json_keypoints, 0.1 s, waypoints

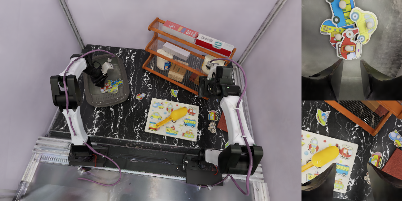R 320 -289 213, 63 11 -77, 15 -99 -2, 53. L 428 303 71, 16 -43 -89, -89 -46 6, 32. Camera -165 -34 975, 48 3 -88, 6 -100 1
{"right": {"points": [243.5, -302.4, 304.8, 314.2, -253.4, 213.5, 325.0, -325.2, 212.3]}, "left": {"points": [408.5, 354.2, 177.7, 405.2, 290.8, 72.6, 451.1, 314.7, 69.6]}}

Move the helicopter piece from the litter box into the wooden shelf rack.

{"right": {"points": [244.9, -303.2, 306.3, 314.6, -253.7, 214.7, 326.1, -324.8, 213.4]}, "left": {"points": [416.0, 354.6, 162.2, 413.9, 286.9, 59.7, 461.7, 309.9, 57.2]}}
